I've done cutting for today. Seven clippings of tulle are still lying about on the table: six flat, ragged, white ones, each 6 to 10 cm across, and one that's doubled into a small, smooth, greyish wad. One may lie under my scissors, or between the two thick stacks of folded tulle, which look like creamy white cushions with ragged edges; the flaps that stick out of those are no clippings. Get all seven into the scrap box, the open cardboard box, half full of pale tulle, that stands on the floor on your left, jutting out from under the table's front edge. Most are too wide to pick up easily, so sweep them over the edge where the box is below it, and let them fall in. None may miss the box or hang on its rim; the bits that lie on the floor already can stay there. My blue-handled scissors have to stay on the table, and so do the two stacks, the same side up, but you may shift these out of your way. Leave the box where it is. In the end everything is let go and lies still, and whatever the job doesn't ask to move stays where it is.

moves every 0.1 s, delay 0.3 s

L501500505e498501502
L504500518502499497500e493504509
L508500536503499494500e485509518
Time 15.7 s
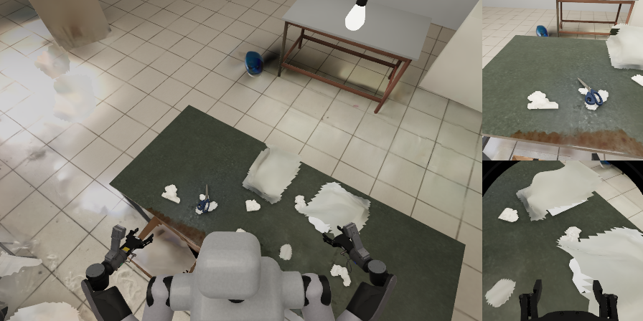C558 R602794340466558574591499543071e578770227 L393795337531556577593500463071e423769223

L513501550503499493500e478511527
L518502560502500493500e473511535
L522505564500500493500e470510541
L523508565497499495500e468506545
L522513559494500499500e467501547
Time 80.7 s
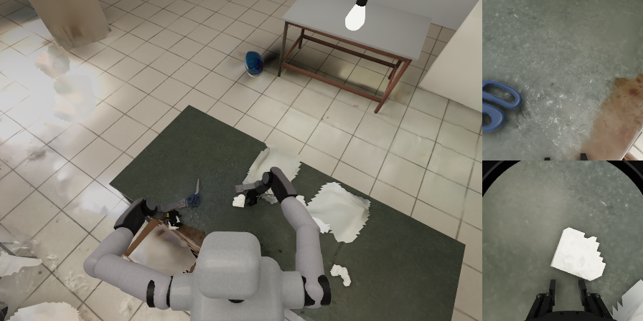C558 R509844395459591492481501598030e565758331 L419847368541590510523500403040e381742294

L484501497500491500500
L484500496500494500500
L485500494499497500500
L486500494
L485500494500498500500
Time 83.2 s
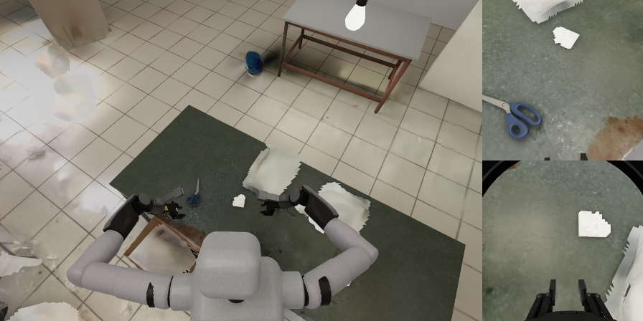C558 R528822375444582512515496599030e610748305 L427822372550584520539499408040e376733286

hold
hold
hold
hold
hold
R505503506499503499500e499500503
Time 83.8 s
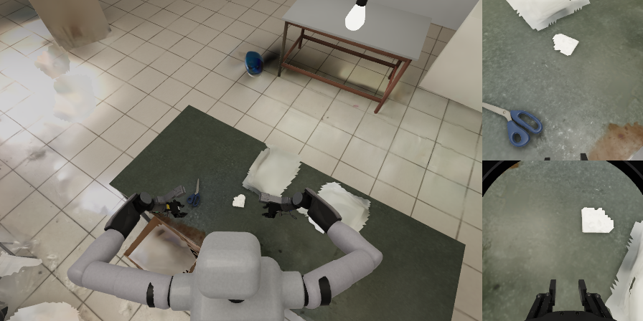C558 R529822373443582512516497599030e612747302 L429821373550584521538500408040e376733286

R521513521496512497500e497499507
R544525538493523494500e495498512
R565532548491531491500e493497515
R581534548491535488500e492495517
R590530542491535486500e492494518
R588522530492531487500e492493517
R573513521494525489500e494494514
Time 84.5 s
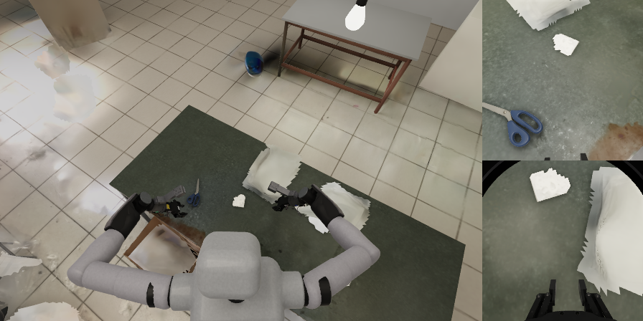C558 R549833388458588520551504586030e610747306 L429820373550584521538500408040e376733286

R547506512496515493500e496496509
R518501506499506497500e498498504
R503499502
hold
hold
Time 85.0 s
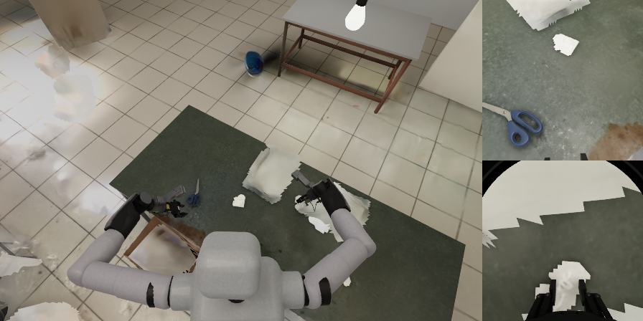C558 R584842399484596523583500556030e607744312 L429820373550584521538500408040e376733286

hold
hold
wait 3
R501501501500500500480
R500503500500500500480
R500504500500500500488
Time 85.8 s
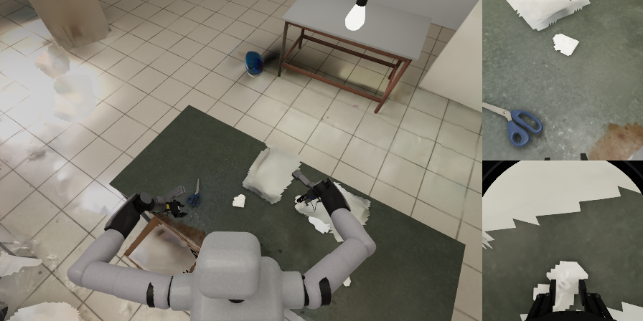C558 R583842399485596523583500556030e607744313 L429820373550584521538500408040e376733286

R499505500
R499505499
R499506499
R500506499
R500506498
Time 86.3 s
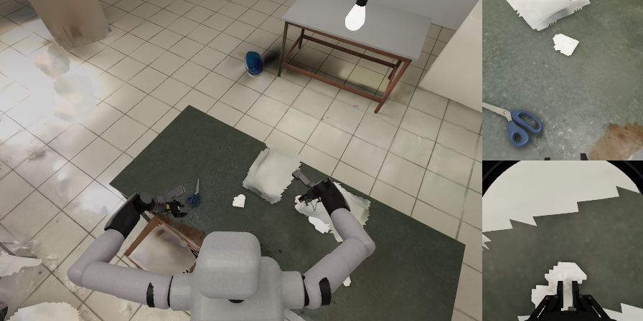C558 R583842400485596523583500555011e607745313 L429820373550584521538500408040e376733286

R499506498
R499506499
R499506499
R500506499
R500506498
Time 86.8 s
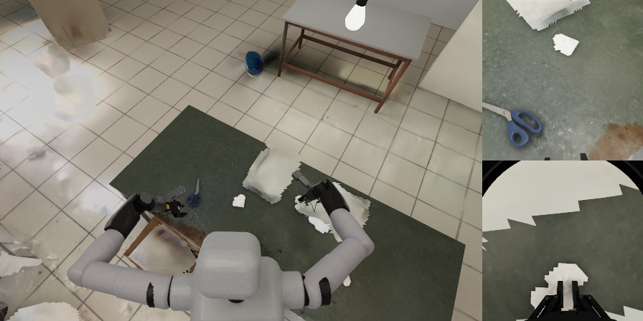C558 R583844400485596523583500555011e606745313 L429820373550584521538500408040e376733286

R499506498
R499506499
R499506499
R500506498
R499506498
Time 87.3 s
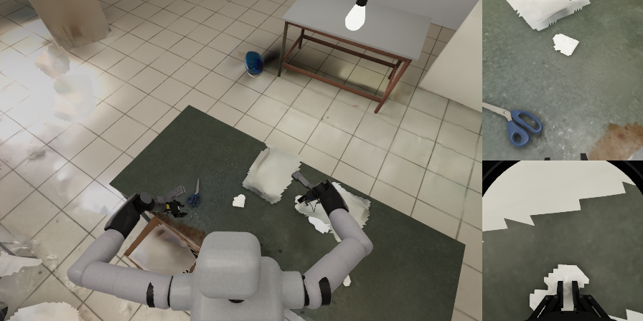C558 R583846400485596523583500555011e605746314 L429820373550584521538500408040e376733286

R500506499
R499506499
R500500500
R500500500
hold
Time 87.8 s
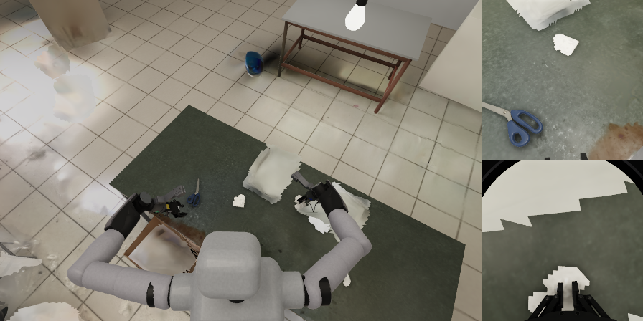C558 R583847400485596524583500555010e605747314 L429820373550584521538500408040e376733286

hold
hold
R494501497
R489501493
R486501491
R488502491
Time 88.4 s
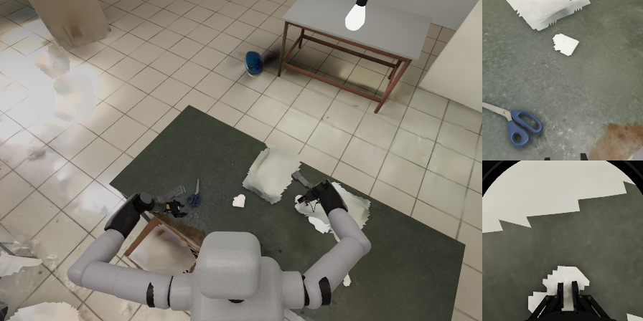C558 R583847400485596523583500555010e604747314 L429820373550584521538500408040e376733286

R487502491
R487502490500500501500
R487502489
R488502489
R487503490
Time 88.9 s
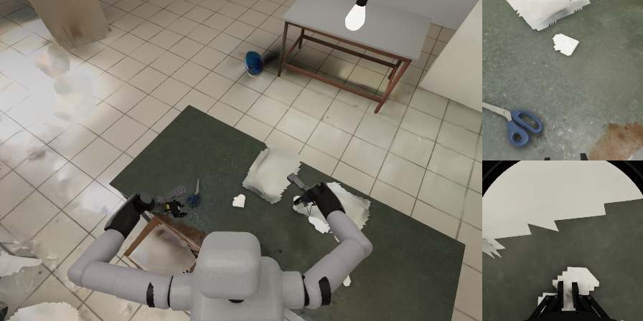C558 R577847397485596523583500556010e606748312 L429820373550584521538500408040e376733286

R486503490
R486503489
R486503489
R487503489
R486503489
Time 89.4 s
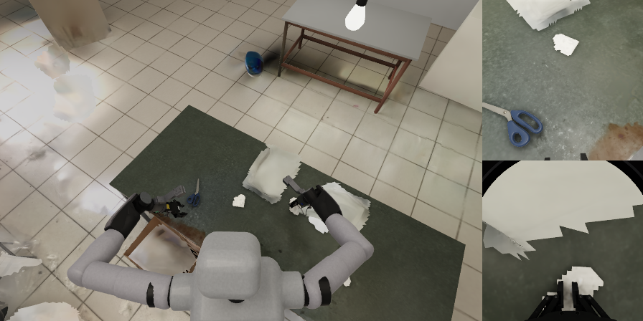C558 R571847394485596524583499555010e607749310 L429820373550584521538500408040e376733286

R486503488
R487502488
R487502489
R487502490
R485502490
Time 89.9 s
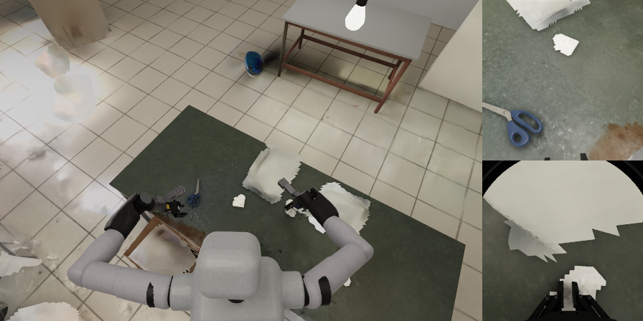C558 R564847390485596524583500555010e607750308 L429820373550584521538500408040e376733286

R484502490
R484502490e500499501
R485502490e500499501
R487502490
R487502491
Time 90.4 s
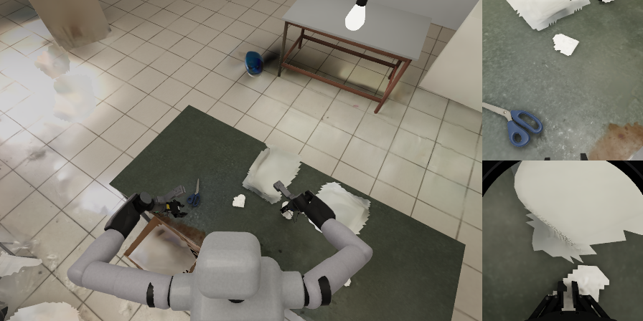C558 R557847386484596524584500555010e607752307 L429820373550584521538500408040e376733286

R484502491
R484502490
R484502490
R485501490
R484501490e499499503
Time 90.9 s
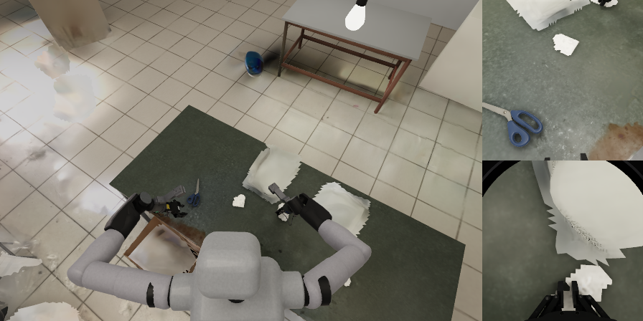C558 R551847382485596524583499555010e606753307 L429820373550584521538500408040e376733286

R485501491e499498504
R486501492
R485501493
R484501492
R484501492
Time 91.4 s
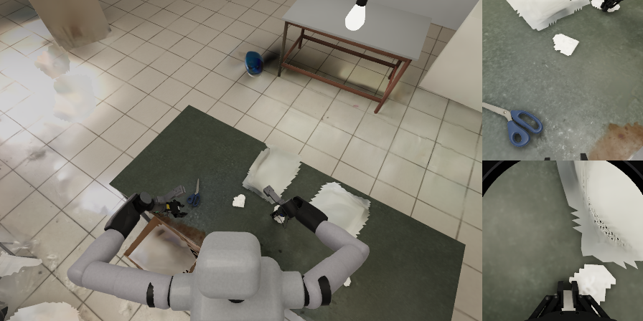C558 R545847379485596524583500555010e605754308 L429820373550584521538500408040e376733286

R484501492
R484501492e497499505
R484501492e497498506
R486500493
R485501492
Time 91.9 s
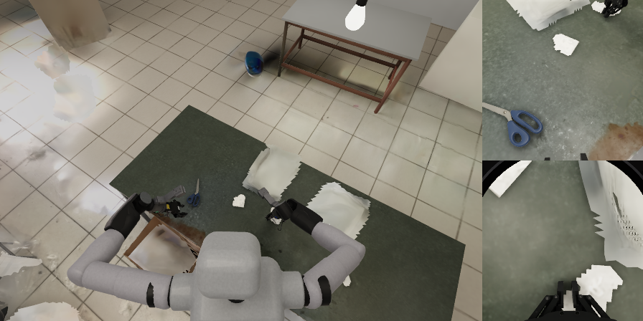C558 R538847376485596524583500555010e603756308 L429820373550584521538500408040e376733286

R485501492
R490501495
R491500496
R490502496e497498506
R488502495e496498507
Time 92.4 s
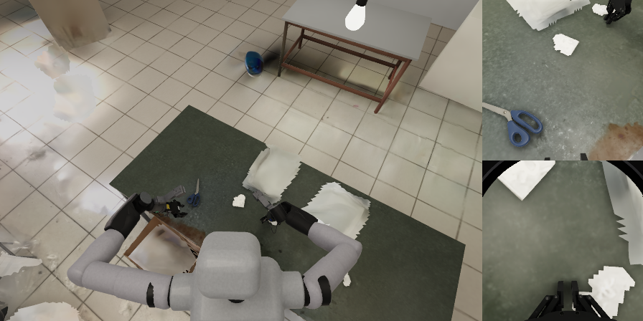C558 R532847373485596523583500555010e601757310 L429820373550584521538500408040e376733286

R491500498
R491499499
R490500498
R491500497
R492502497
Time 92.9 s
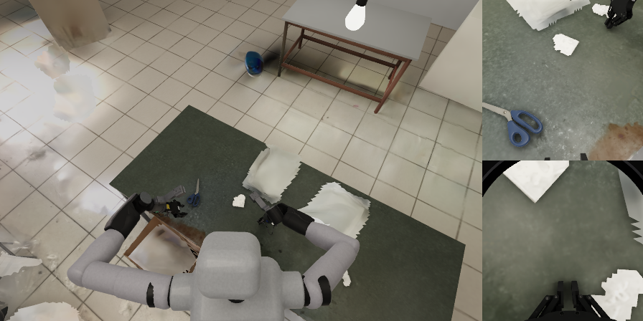C558 R528848371485596523583500555010e599757312 L429820373550584521538500408040e376733286

R493502497
R494502498e498497504
R496501498e499496505
R497499500
R496500500
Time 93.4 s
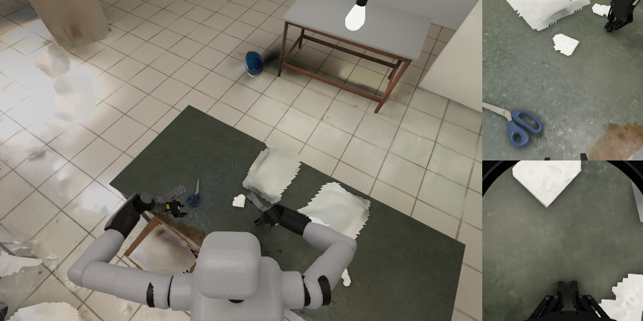C558 R524848370484596523583500556010e597758313 L429820373550584521538500408040e376733286

R494500499
R495501499
R495502498
R496502498
R496503498
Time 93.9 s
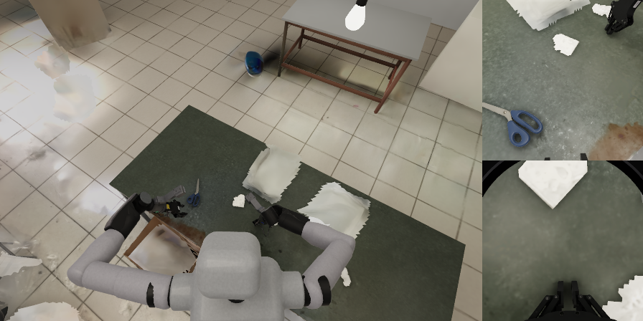C558 R522848370484596523583500556010e596758314 L429820373550584521538500408040e376733286

R496503498
R496502497
R497502496
R498502496
R498502496e500497502
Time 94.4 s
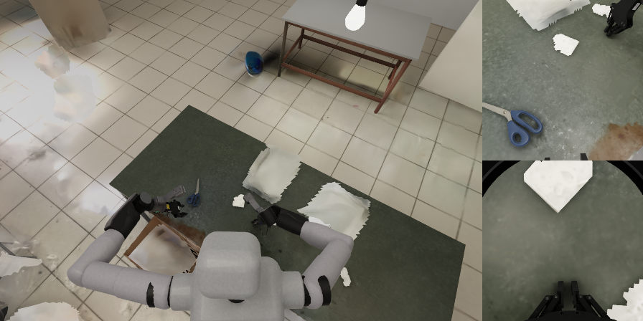C558 R520849370484596524583500556010e595759315 L429820373550584521538500408040e376733286

R498502496e500497502
R500502497
R500500500
hold
hold
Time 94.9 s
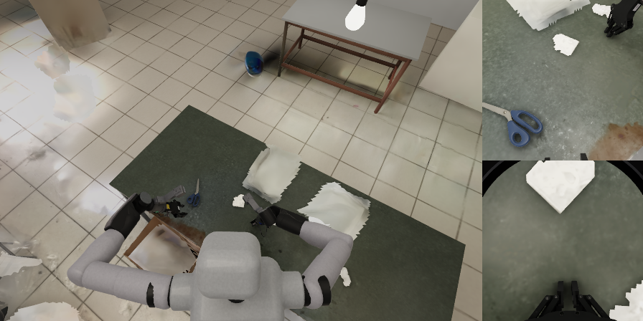C558 R519849369484596524583500555010e595758315 L429820373550584521538500408040e376733286

hold
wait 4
R520486503501492500538
R540472506501483500538
R555463513502481499526
R554461514502482499507
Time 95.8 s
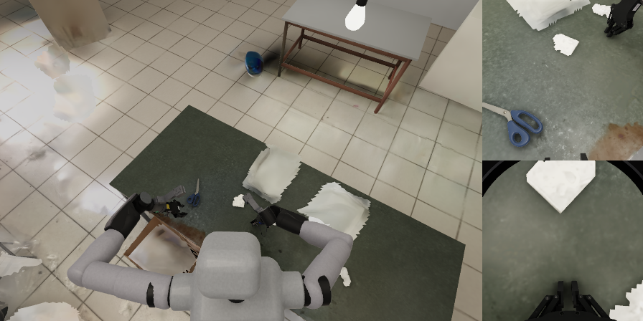C558 R520847368482596521580502560022e598754315 L429820373550584521538500408040e376733286

R554461513502482499500
R553461514502481499500
R533475510502490499500
R514489508
R501498501
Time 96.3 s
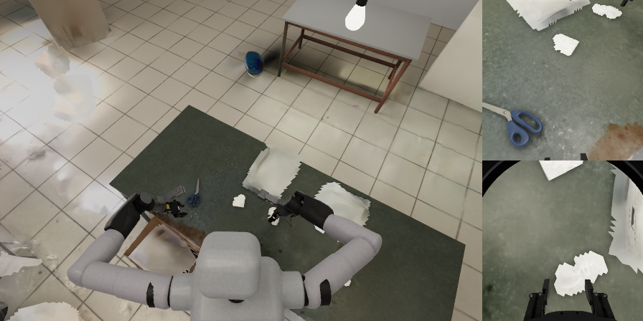C558 R546830372475596514552501585048e612736311 L429820373550584521538500408040e376733286

hold
R499498501
R499498501
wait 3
R499500504501499501500e499501501
R498503511503495503500e498503503
R498508518504489504500e495507505
R500513518504484504500e493511507
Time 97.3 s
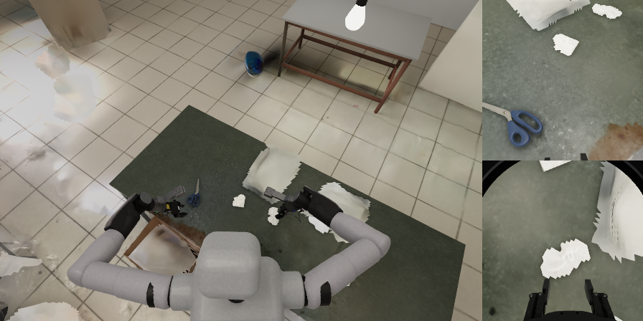C558 R549827375475595516551499586048e614732309 L429820373550584521538500408040e376733286

R504518513504480502500e492513507
R513524502501476499500e492514506
R520528491497475497500e491514506
R526528485495478495500e492513505
R526524483495482494500e494510503
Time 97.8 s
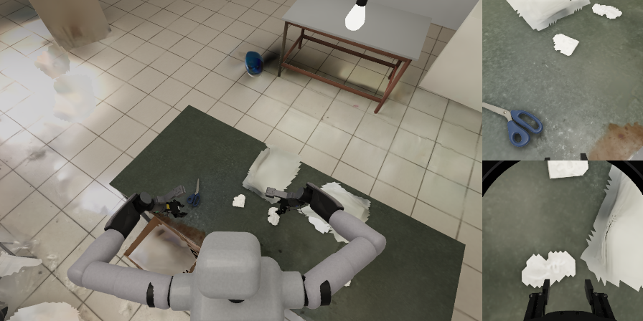C558 R550833382465593512519494598048e611736311 L429820373550584521538500408040e376733286

R518515487496489496500e496507502
R507507493498496498500e498503501
R501503498
R499502498
R499502499
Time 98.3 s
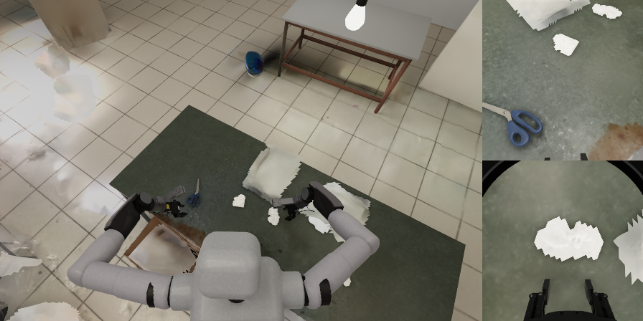C558 R560842376470596498492499600048e609740313 L429820373550584521538500408040e376733286

R500502499
R500502499
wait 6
L502501502e501502502
L508505507e504506508
L518511515500500498500e508513517
L529517521e514519525
L538520526499500498500e520524531
L548523529499500497500e526526537
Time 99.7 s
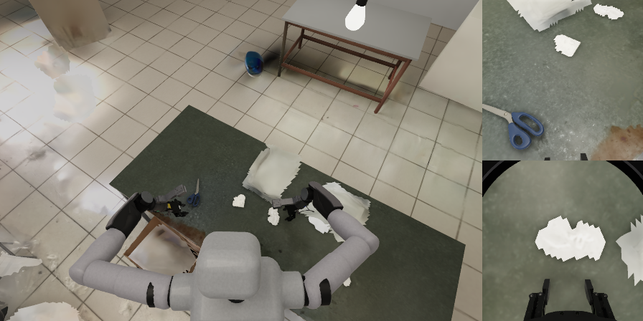C558 R560842376471596498492500600048e608740313 L431822375551584521539500408040e377735289

L556524531e533526540
L564524529499500499500e539526541
L571521528499501499500e546524541
L575519524499502499500e551520539
L576516521499503500500e554516536
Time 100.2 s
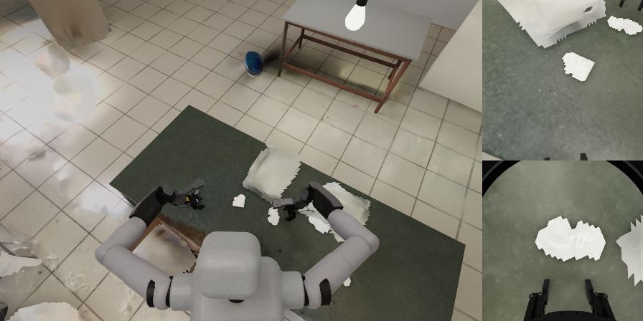C558 R560842376471596498492500600048e608740313 L455834391553582521540497408040e392747307

L576512516500503501500e556513531
L573508512501503502500e554509526
L567505507501503502500e551505521
L558502505501503502500e546502516
L548500503501502502500e539500511
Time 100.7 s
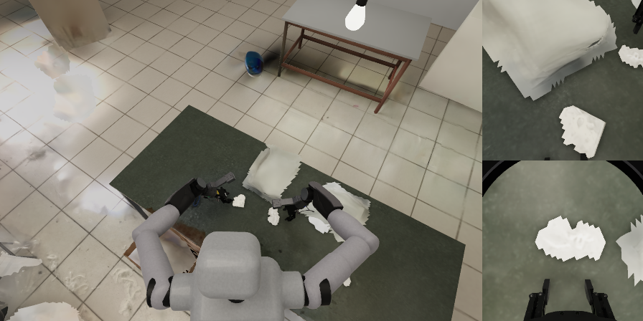C558 R560842376471596498492500600048e608740313 L489841400554582518537497407040e414755323

L536499502e529500507
L521499500501501501500e517499504
L508500500e507499501
hold
hold
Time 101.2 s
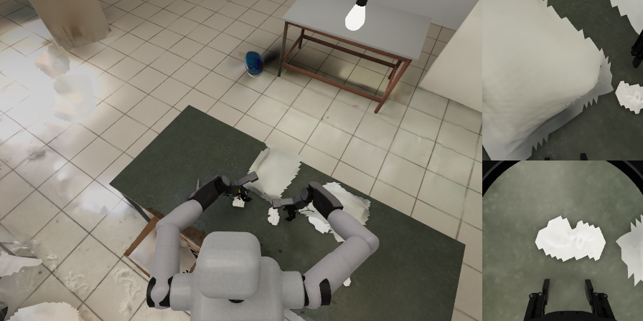C558 R560842376471596498492500600048e608740313 L513841403552584518533499406040e433756330

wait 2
R500506500 L500506500
R500512500 L500512500
R500515499 L500515498
R500510499 L500511497
R495505499 L495507496
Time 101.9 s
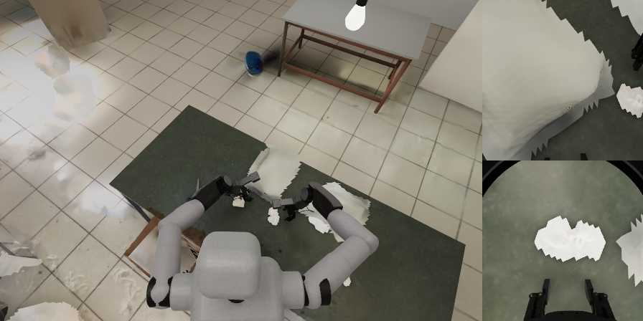C558 R560844376471596498492500600048e608741314 L514842403551584519533500406040e435756330

R489503500 L491506495
R490502499 L491506496
R489501498500499501500 L491504495
R487500499 L489501494499500501500
R484500499500500501500 L485501494
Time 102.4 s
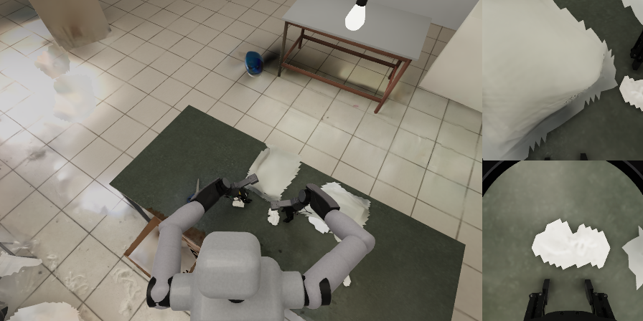C558 R558847376471596498492500600048e606743315 L512847402551584518533500406040e434757329

R483500499 L485501495500499500500
R484500498500500502500 L485501495
R483500498 L485502494499499500500
R484500498 L486501494
R483499498 L486500494500499501500
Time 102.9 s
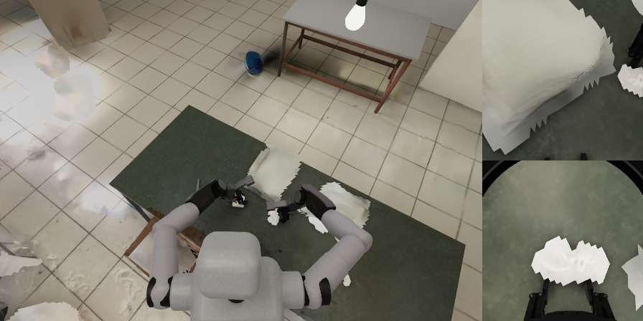C558 R552848375470595498492500600048e605744316 L506847400550584519534500406040e428757327

R483499498 L486500494
R483500498499500502500 L487500494499499500500
R483500499 L486501494
R485500499 L486501494499498500500
R484500499 L485501494
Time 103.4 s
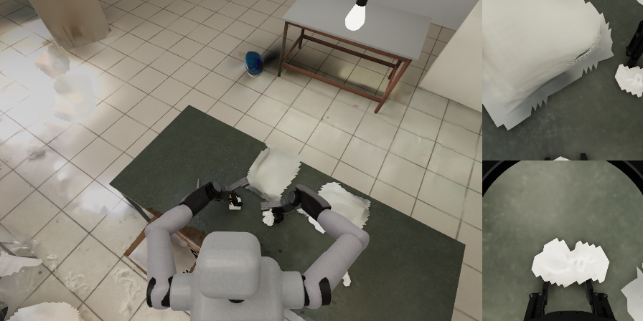C558 R544848374469595497491500600048e603745317 L499847398549585519535501406040e421757325

R483500498 L486501494
R483500497500499501500 L486500494
R484500497 L487500494500499500500
R484500498500500502500 L487500494
R483500498 L486501493
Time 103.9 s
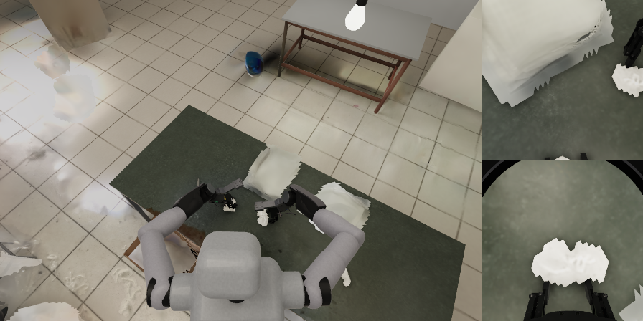C558 R536848374467595497491500600048e600746319 L491847395548585519537500407040e414757322

R484500498 L486501493
R483500497 L486500493499500500500
R483500497 L487500493
R483500497500500501500 L486500494500499501500
R483500497 L486501493
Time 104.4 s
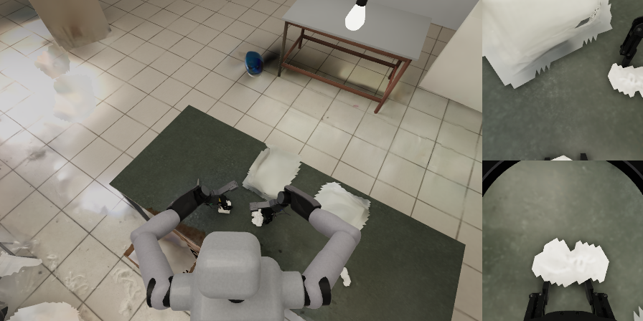C558 R529848374466594497491500600048e598748321 L484847392548586520538500407040e409756319

R484500498499500502500 L487501492
R484500498 L486501493
R485500498 L487501493
R484500498 L486501492
R484500498 L487501492499501500500
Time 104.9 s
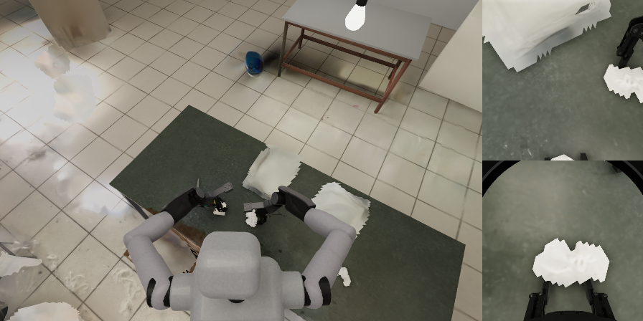C558 R521848373465593497491500600048e594749322 L477847390546586520539501408040e404755316

R484500498500500501500 L486501492
R485500498 L486501493
R485500498 L486501493499500501500
R484500498500500502500 L486501492
R484500498 L487501492
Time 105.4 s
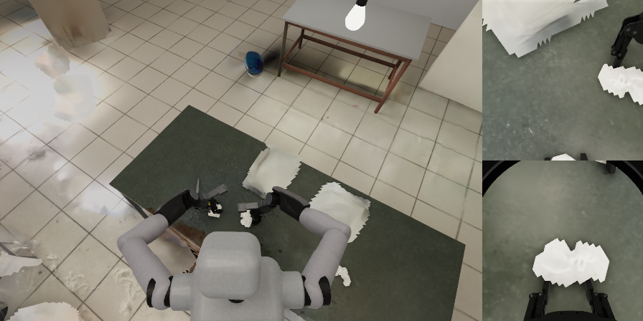C558 R514848372464593497491500600048e591751324 L471847387546586520538500408040e399753313

R485500499 L486501492
R484500499 L486502491499501500500
R484500499 L486501492499502501500
R485500498499500501500 L486501493
R485500498 L487500494
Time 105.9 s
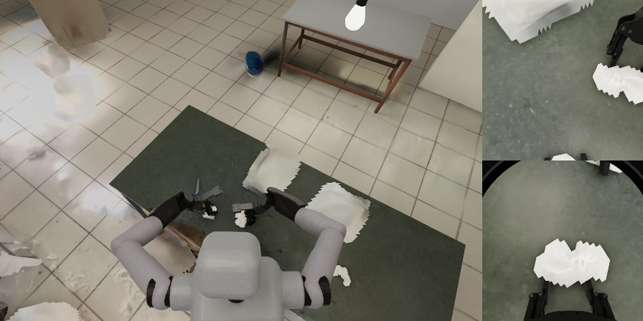C558 R507848371462593497491499600048e587753325 L464847384546587519538500408040e395751310

R485500499 L486500493
R485500498500500501500 L486501492
R485500498 L486501492499502501500
R485500499 L486501492
R484500499500501501500 L487500494
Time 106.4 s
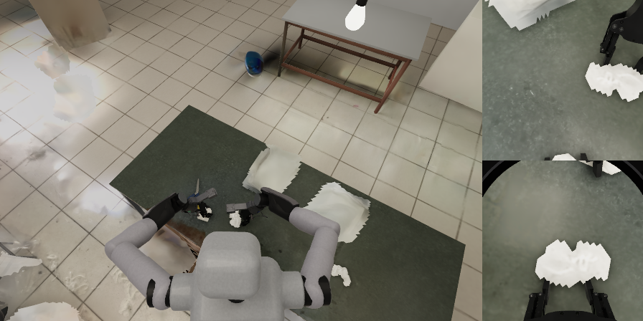C558 R499847371461592497491500600048e582754327 L457847381545587518537500407040e392749307

R485500498 L486500494
R485500498499500501500 L486500492500502500500
R484500499 L486501492
R485500499500500501500 L486501492
R486500498 L486501492499501501500
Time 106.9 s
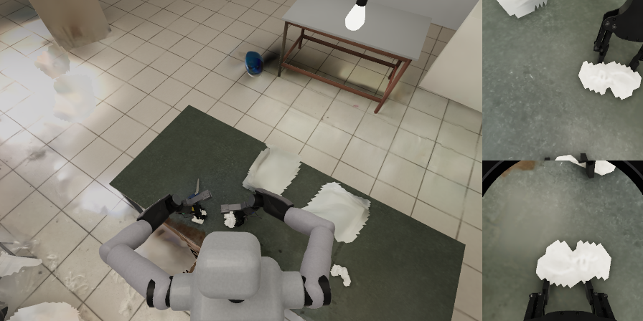C558 R491847370460592497491500600048e578756328 L449847378545588517535500406040e388747304

R488500498 L486502492499502501500
R490500499 L487501494
R492500499499500501500 L485500495500502500500
R492500499 L484500494
R492500499 L484500494499502501500
